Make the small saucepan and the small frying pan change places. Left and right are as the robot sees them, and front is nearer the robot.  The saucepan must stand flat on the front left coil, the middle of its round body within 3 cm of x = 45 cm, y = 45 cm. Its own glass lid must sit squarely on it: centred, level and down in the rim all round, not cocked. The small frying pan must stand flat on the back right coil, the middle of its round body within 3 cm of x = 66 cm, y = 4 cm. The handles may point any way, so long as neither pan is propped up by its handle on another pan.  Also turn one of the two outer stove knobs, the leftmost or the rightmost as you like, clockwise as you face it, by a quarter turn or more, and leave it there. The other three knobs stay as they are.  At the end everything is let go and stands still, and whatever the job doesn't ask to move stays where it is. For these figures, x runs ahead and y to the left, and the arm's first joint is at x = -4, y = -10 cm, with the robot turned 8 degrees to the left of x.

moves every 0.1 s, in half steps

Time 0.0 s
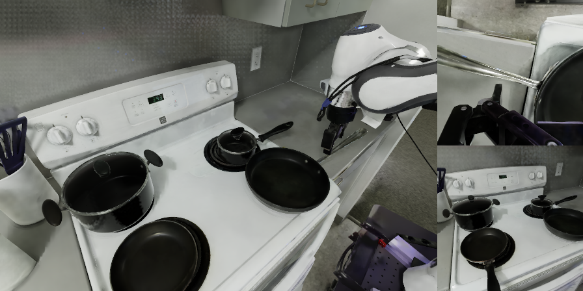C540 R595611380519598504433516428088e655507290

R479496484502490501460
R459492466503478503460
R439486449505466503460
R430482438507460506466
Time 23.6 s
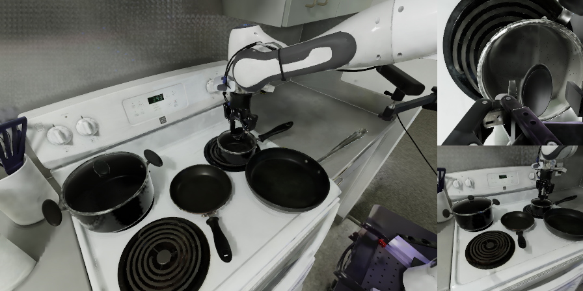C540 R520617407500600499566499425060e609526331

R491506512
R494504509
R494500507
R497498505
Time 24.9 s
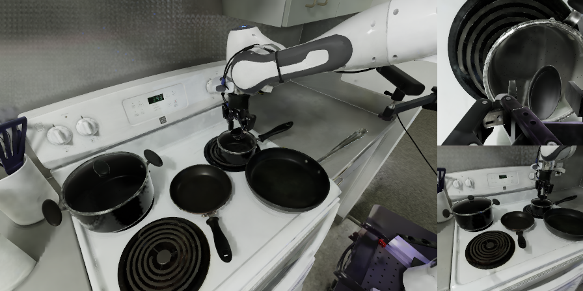C540 R519618408500600500567500426060e608527332

hold
hold
hold
R500500500500502500460
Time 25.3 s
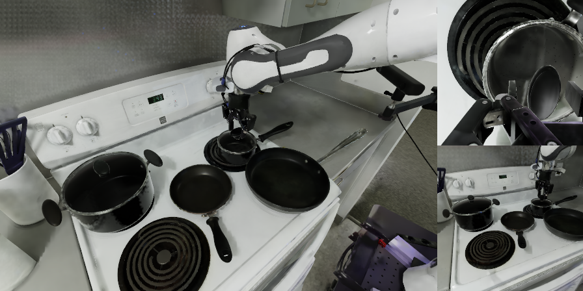C540 R519618408501600500567499426060e608527332

R500500500500502500460
R500500500500502500460
R500500500500502500460
R500500500499502502463
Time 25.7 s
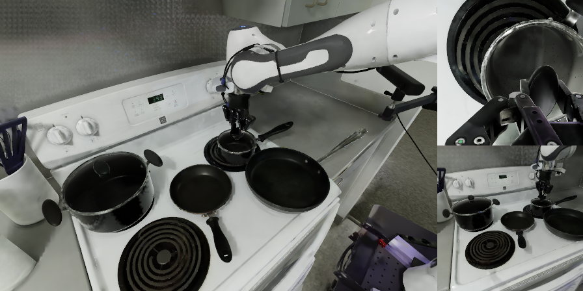C540 R519618408501600500567499426035e608527332

R500500500499502502465
R500500500499502502465
R500500500499502502465
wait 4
R499468498499504502490
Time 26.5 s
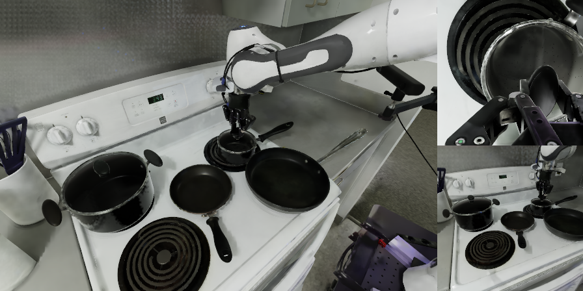C540 R519618408501600500566499425035e608527332

R497436497499508502490
R482420475499522502490
R470414449500534500490
R458438423498542499490
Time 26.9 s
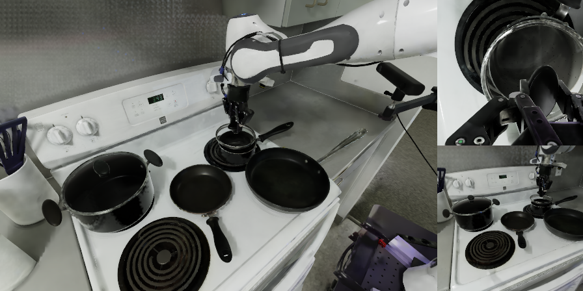C540 R518611408500600500559501419035e609526331

R450464406498546499490
R462484426499534498490
R464496426499536498490
R468500427499540498490
